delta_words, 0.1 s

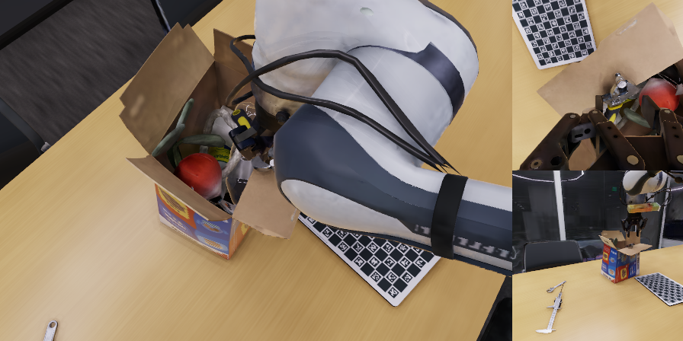R 32 510 352, -4 97 23, -87 8 -49, 50. Camera 815, 0 86 52, 100 0 0

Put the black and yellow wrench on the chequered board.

R left 46 down 3 away 51 tipaway 1 cw 6 tipright 3 close 2
